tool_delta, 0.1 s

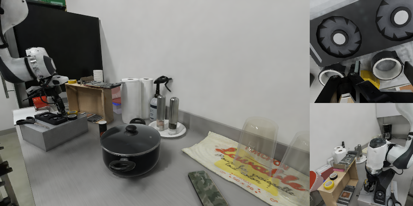R -500 327 792, 15 98 11, -68 2 73, 67. Camera 441, 1 30 95, 100 -3 0

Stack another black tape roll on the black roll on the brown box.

R501507501498498499501
